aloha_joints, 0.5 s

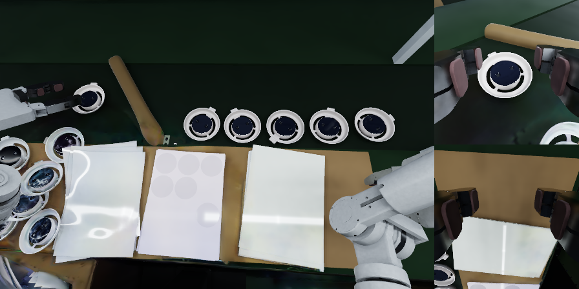R joints 156 -80 -61 -86 140 -144 -148, 371 -611 127, -2 0 -100, -100 0 2, 101. L joints -142 -95 38 -81 -14 101 73, 761 468 108, 68 -49 -55, -59 -80 -2, 101. Camera 280 -169 825, 35 6 -93, 4 -100 -5
[-2.481, -1.651, 0.660, -1.408, -0.241, 1.761, 1.269, 0.99, 2.720, -1.390, -1.071, -1.504, 2.452, -2.522, -2.574, 1.00]

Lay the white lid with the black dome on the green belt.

[-2.477, -1.658, 0.653, -1.431, -0.242, 1.764, 1.273, 0.99, 2.720, -1.390, -1.071, -1.504, 2.452, -2.522, -2.574, 1.00]
